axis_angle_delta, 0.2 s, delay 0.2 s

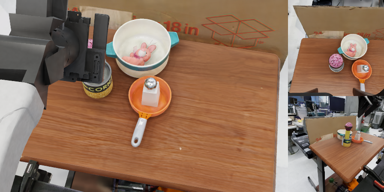R 472 64 213, 65 9 -75, 13 -99 -1, 71. Camera 158 -144 798, 44 12 -89, 27 -96 0

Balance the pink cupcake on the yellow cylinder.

position: -0.4 -0.1 0.8; rotation: -0.24 -0.97 0.01 0.8; gripper: 7.1
